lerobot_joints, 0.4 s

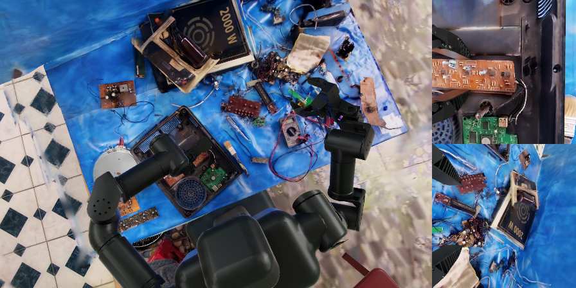R joints 17 -16 -44 -132 11 53 75, 358 -445 205, 75 30 -59, 37 -93 -1, 94. L joints -84 16 -110 -96 91 69 14, 329 35 20, -1 0 -100, -98 -19 1, 53. Camera 245 -57 1401, 7 -4 -100, -49 -87 0
{"right_j1.pos": 17.2, "right_j2.pos": -15.5, "right_j3.pos": -43.7, "right_j4.pos": -132.3, "right_j5.pos": 11.5, "right_j6.pos": 52.6, "right_j7.pos": 75.0, "right_grip.pos": 100, "left_j1.pos": -83.7, "left_j2.pos": 16.0, "left_j3.pos": -110.5, "left_j4.pos": -96.2, "left_j5.pos": 91.0, "left_j6.pos": 68.6, "left_j7.pos": 13.8, "left_grip.pos": 56}

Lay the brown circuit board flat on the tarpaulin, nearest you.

{"right_j1.pos": 17.2, "right_j2.pos": -15.5, "right_j3.pos": -43.7, "right_j4.pos": -132.3, "right_j5.pos": 11.5, "right_j6.pos": 52.6, "right_j7.pos": 75.0, "right_grip.pos": 100, "left_j1.pos": -84.3, "left_j2.pos": 14.9, "left_j3.pos": -110.5, "left_j4.pos": -94.9, "left_j5.pos": 91.6, "left_j6.pos": 69.9, "left_j7.pos": 14.2, "left_grip.pos": 53}
